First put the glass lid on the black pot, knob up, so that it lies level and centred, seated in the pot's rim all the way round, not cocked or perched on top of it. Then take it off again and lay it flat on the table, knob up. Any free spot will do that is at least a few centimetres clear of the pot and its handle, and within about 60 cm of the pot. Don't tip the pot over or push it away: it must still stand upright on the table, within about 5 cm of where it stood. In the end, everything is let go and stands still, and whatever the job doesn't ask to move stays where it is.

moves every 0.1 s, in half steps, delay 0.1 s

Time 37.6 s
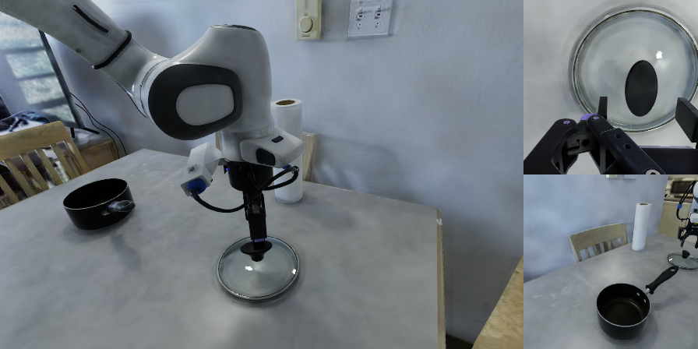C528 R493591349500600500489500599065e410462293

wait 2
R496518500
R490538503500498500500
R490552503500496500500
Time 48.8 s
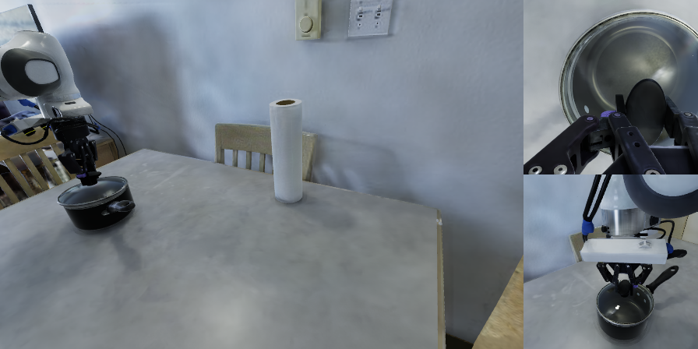C528 R379584406500600494486506599037e371458306

R499518502511500500528
R499520502509500499528
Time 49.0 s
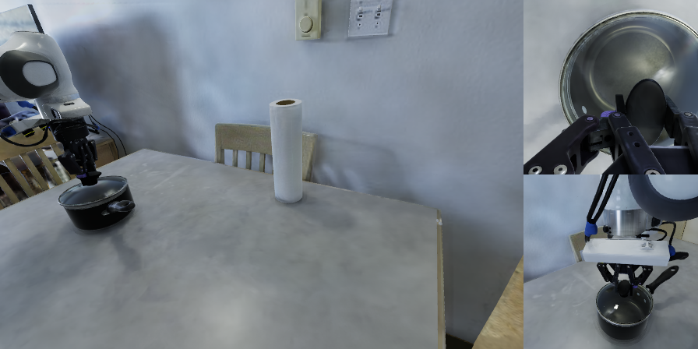C528 R379584406500600497486503599037e371457306

R499520502506500500528
R501518503504500500520
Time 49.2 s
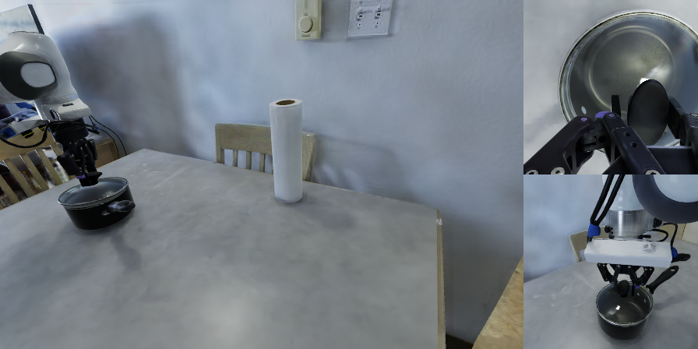C528 R379584406500600498486502599049e371457305

R500516504504500500511
R500514506
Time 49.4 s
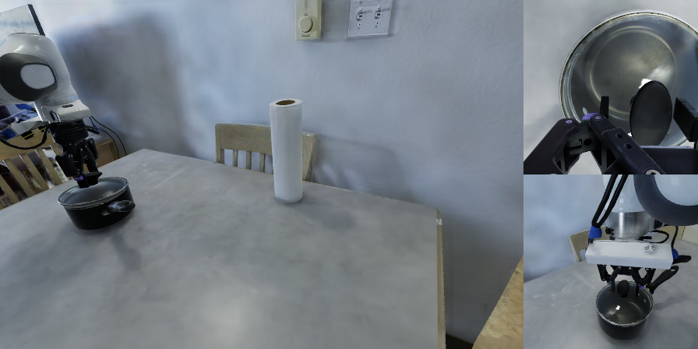C528 R379584406500600498486502599064e371457305

R500512504
R499510504
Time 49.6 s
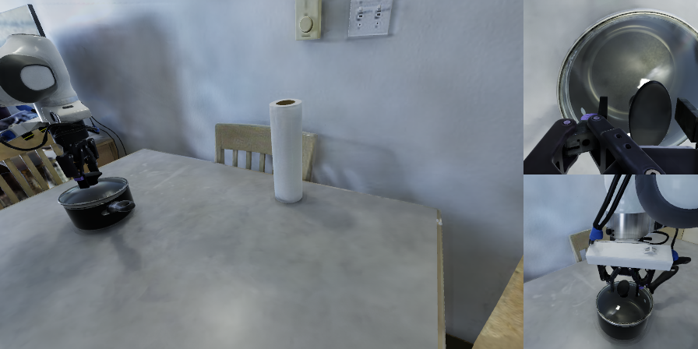C528 R379585406500600499486501599065e371457305

R500508504
R500506504
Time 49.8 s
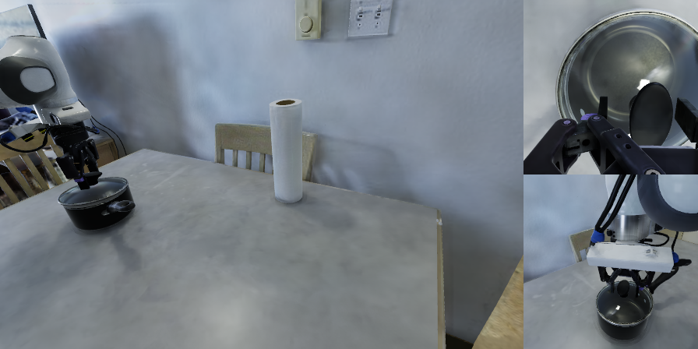C528 R379585406500600500486500599065e371457305

R500504504
R500504504
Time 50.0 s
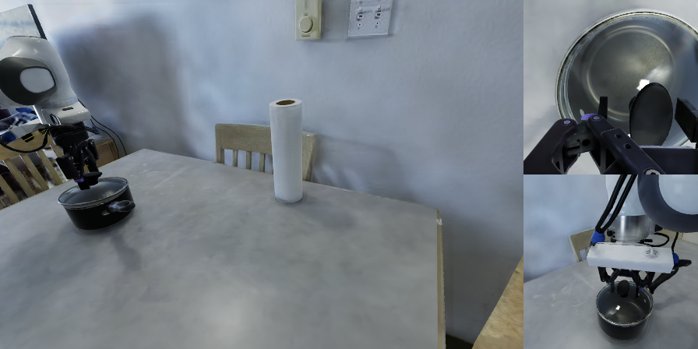C528 R378586406500600500486500599065e371457305

R500504504
R500504504
R500502504
R500500504
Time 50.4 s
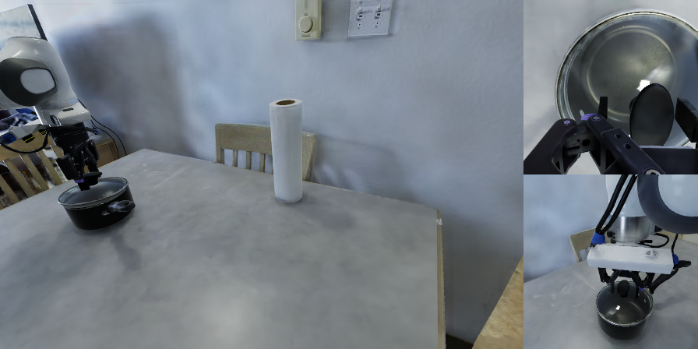C528 R379586406500600500486500599065e371457306

R500498504
R500498504
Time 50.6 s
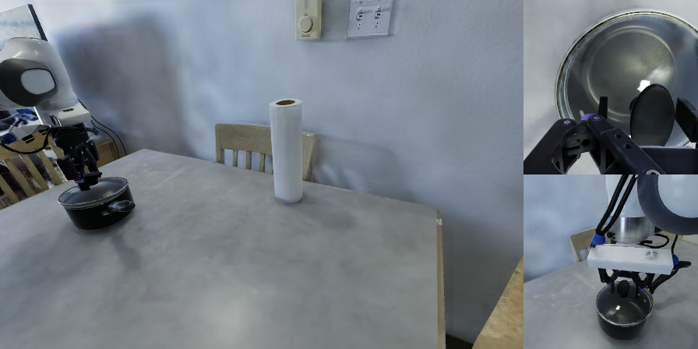C528 R379586406500600500486500599065e371457306

R500498504
hold
hold
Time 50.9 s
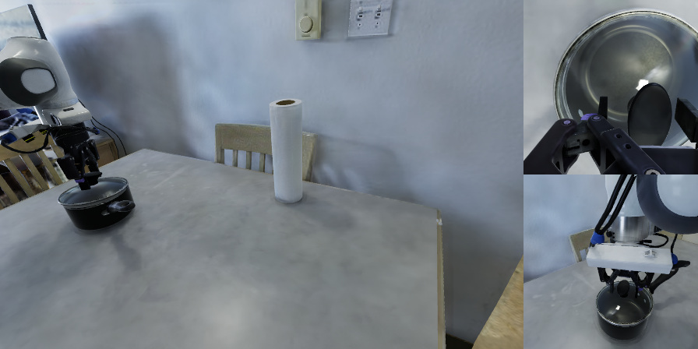C528 R379586406500600500486500599065e371457306

hold
hold
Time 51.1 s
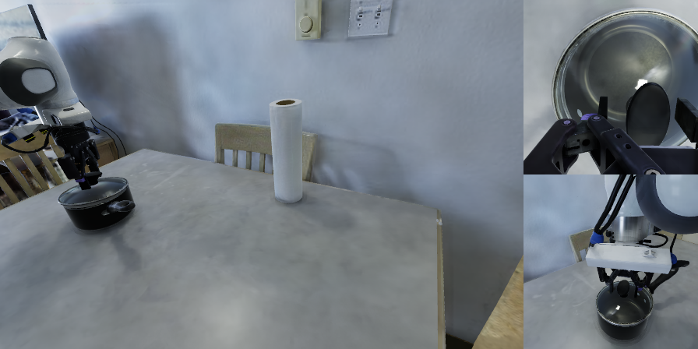C528 R379586407500600500486500599065e371457306

hold
R500500500
R501500503
R501500503500500500460
R499500502500500500460
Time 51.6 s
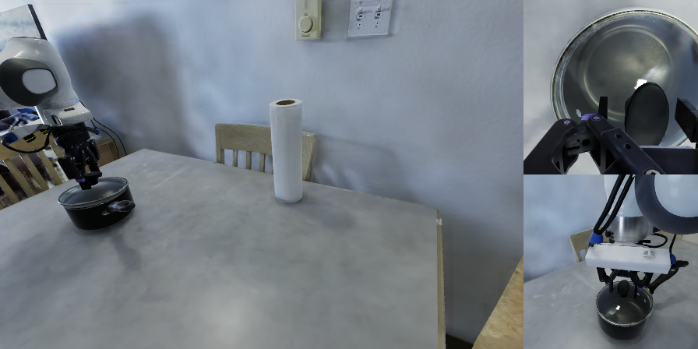C528 R379586407500600500486500599063e371457306

R500500500500500500460
R499502497497500501460
